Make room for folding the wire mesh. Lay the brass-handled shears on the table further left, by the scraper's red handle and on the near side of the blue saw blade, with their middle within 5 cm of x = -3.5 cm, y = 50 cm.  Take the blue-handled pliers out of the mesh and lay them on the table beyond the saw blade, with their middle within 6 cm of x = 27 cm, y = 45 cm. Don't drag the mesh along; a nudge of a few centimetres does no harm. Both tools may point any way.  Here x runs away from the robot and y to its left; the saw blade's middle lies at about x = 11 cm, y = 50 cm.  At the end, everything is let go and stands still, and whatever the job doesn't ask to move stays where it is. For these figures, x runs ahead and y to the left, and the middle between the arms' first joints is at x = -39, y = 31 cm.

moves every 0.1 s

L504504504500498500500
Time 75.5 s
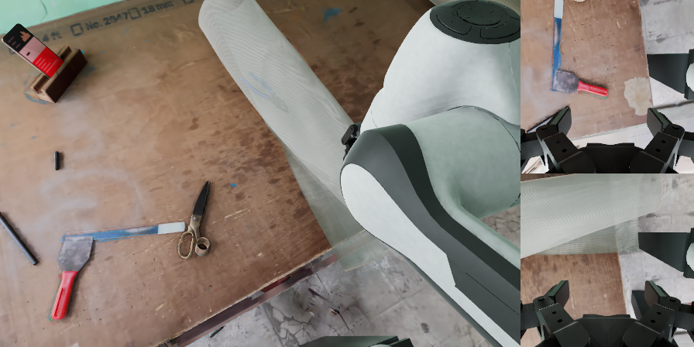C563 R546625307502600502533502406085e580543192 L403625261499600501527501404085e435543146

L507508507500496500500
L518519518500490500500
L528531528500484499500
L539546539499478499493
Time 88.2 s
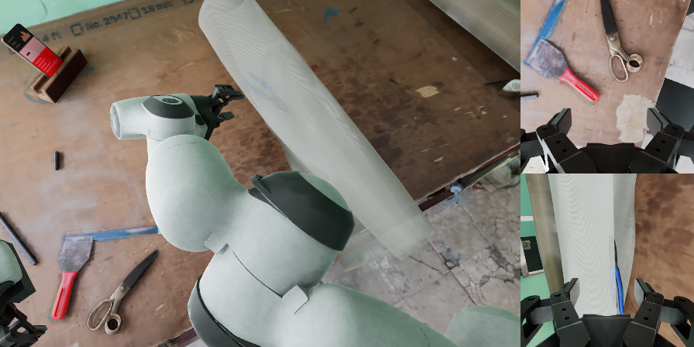C563 R487672391569550553457587475063e504590267 L400656260500600500565500424085e436537161

R500502499 L500500487499504500500
R499503497 L500499488
R498503497 L500498491
R498503497 L501497495
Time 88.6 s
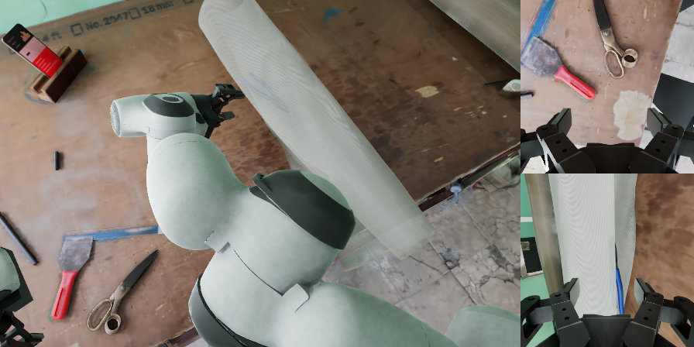C563 R488672391569550552457586474063e504590268 L399657257500600499562499422085e437538160

R499502498 L502497498
L502498500
L502500501
L501501502
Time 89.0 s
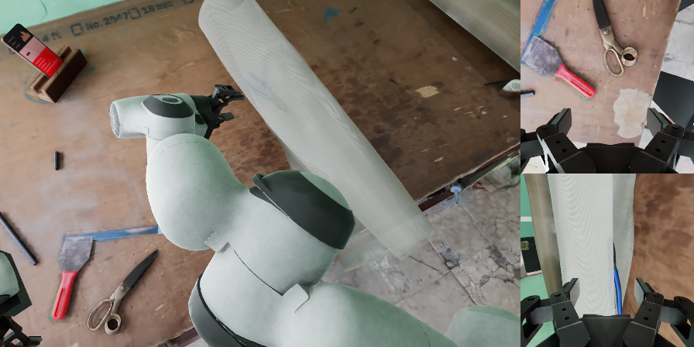C563 R487673391569550552457586473063e504590268 L399656256499600499562500421085e439539157

L501501502
L501501502
L501501502
L501501502
L501501502
L501501502
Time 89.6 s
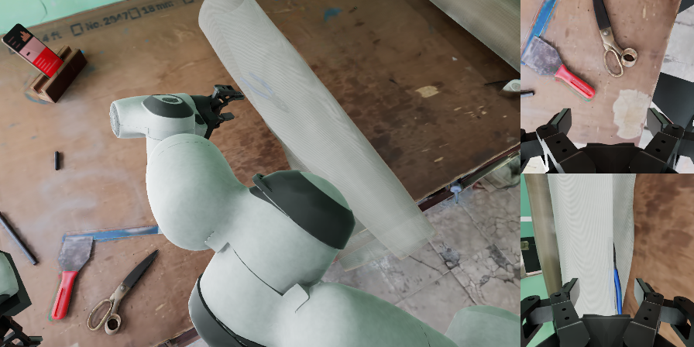C563 R487673391569550552457586473063e504590268 L400656256500600500562500422085e439539157

L500501502
L500501502
R505503503502500497500 L500501502
R509505506503500495500 L500501502
R521512514507500488500 L500501502
R530517522511499483500e482552493 L500501502
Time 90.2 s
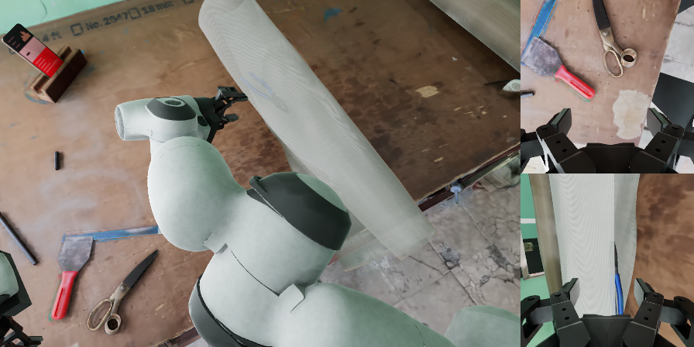C563 R492675392572546551462589475063e503593268 L400656256500600500562500422085e439539158

R533518526512499483500e483556494 L500501502
R528519527512498485500 L500500502
R522517526508497490500 L500500502
R521514526506497496500
